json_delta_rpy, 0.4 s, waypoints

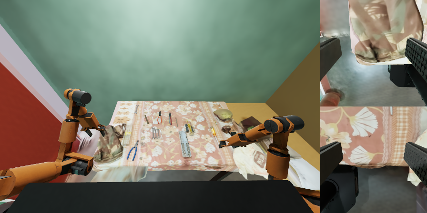R 363 -404 156, 24 1 -97, -2 -100 -1, 72. L 442 402 167, -4 1 -100, 2 -100 -1, 73. Base. Camera 55 -1 791, 73 -1 -69, -1 -100 0

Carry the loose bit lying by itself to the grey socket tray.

{"right": {"position": {"x": 0.0, "y": 0.1, "z": 0.0}, "rotation": {"roll": 0.0, "pitch": 0.0, "yaw": 0.1}}, "left": {"position": {"x": 0.0, "y": -0.1, "z": 0.0}, "rotation": {"roll": -0.1, "pitch": 0.0, "yaw": 0.0}}, "base": {"forward": 20.1, "left": -0.5, "turn_left": 0.0}}
